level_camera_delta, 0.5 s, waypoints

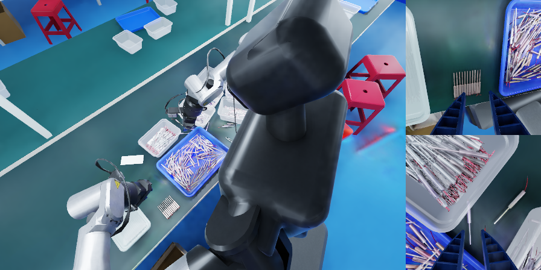R -92 863 546, -31 95 0, 0 0 100, 21. L -212 773 182, 20 94 26, 59 -33 74, 29. Camera 917, 0 86 50, 100 0 0

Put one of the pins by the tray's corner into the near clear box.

R499504499500500500501 L494497489500500500501
